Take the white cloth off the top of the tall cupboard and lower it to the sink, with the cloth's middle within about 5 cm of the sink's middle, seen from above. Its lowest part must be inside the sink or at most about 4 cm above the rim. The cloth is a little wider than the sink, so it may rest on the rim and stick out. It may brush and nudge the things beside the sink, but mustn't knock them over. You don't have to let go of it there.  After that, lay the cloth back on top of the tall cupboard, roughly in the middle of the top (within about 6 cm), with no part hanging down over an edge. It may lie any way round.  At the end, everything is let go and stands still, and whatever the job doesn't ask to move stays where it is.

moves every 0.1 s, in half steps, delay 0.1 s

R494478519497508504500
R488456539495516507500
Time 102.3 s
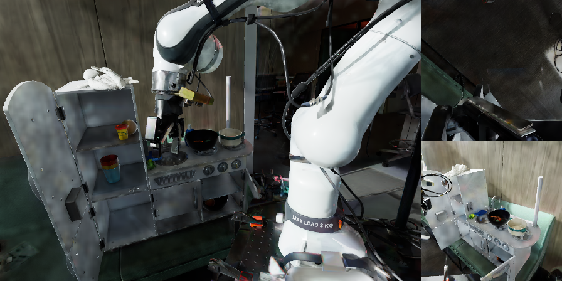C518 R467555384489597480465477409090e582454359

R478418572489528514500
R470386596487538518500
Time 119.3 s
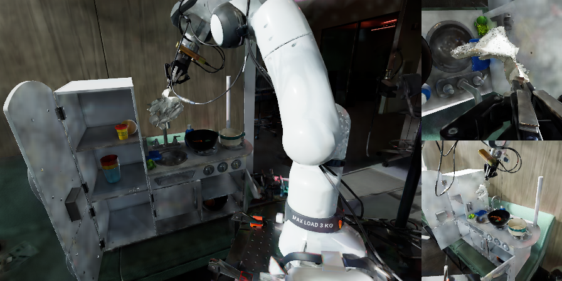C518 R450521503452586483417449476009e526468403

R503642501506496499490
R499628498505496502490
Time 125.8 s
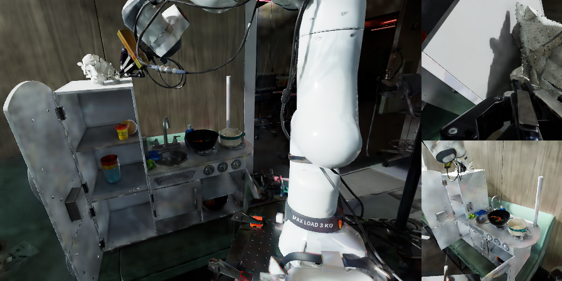C518 R408498474421552532452414519009e542454377

R504500494
R504500496
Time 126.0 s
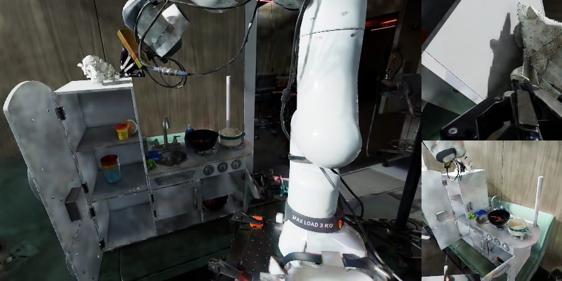C518 R409498474421553532451415519009e542454377

R501500497
hold
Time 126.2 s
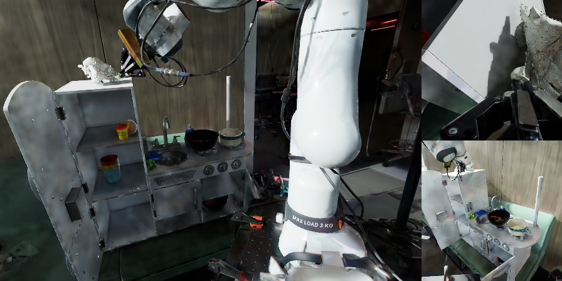C518 R409498474421553531450415519009e543454377

hold
hold
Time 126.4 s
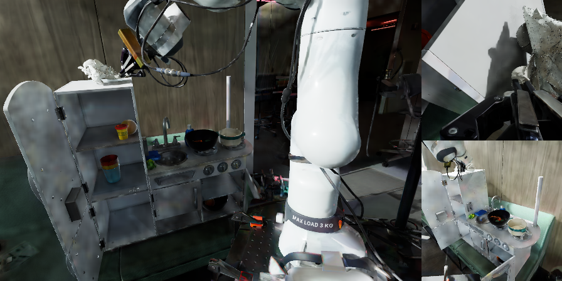C518 R409498474421553531450415519009e543453377

hold
hold
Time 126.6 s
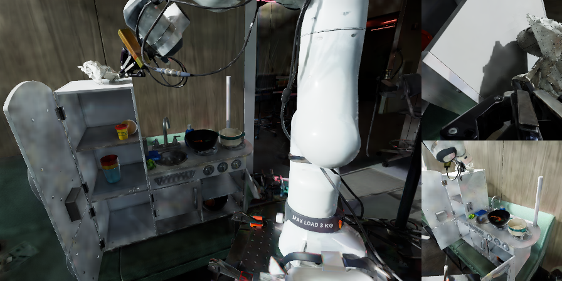C518 R409498473421553531450415519009e543453377

hold
hold
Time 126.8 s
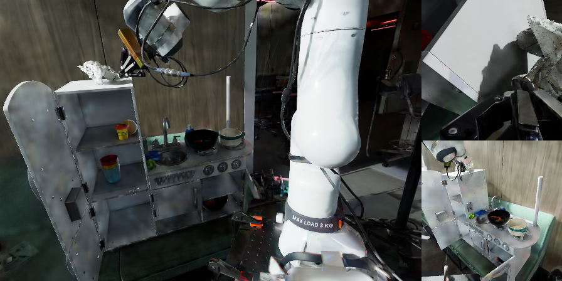C518 R409498474421553531450415519009e543453377

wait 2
R498474501500500504491
R498450501502498508491
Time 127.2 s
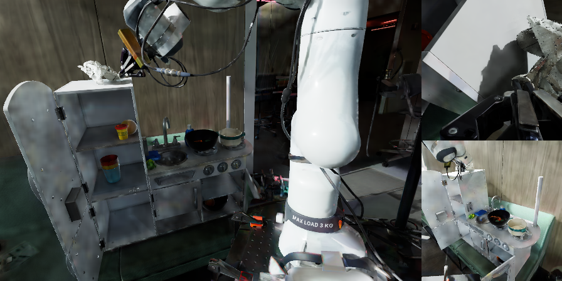C518 R409498474421553531450415519009e543453377

R496408500504498513491
R495372498507496519491
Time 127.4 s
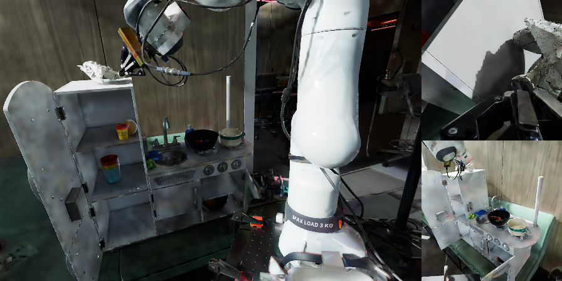C518 R409494474420551531452414518009e544453377

R491344496507494523491
R487328493508494525491
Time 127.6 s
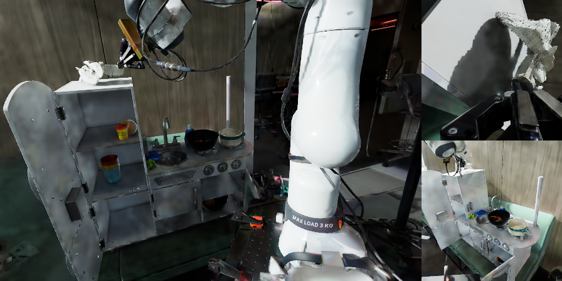C518 R409484473417546532456411516009e546453376

R459338480508494525491
R430356468508496525491
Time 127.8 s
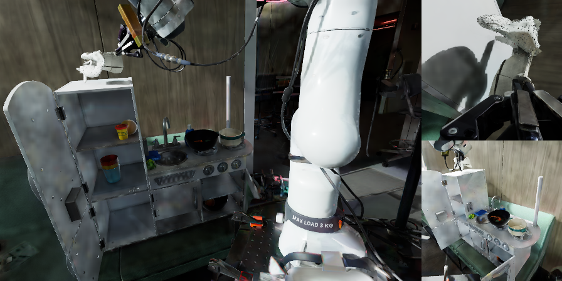C518 R408471472414540531462409513009e548452376

R399404455506496521491
R376446450505498518491
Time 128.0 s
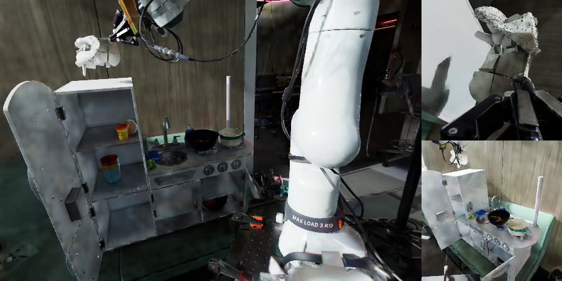C518 R404462468411535530466407511009e547452375

R373478461503502514491
R376496471502506513491
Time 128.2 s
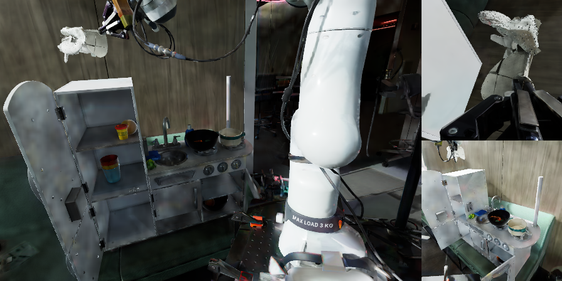C518 R397460462410533528468406509009e543453375

R393498482502506513491
R407492489504506512491
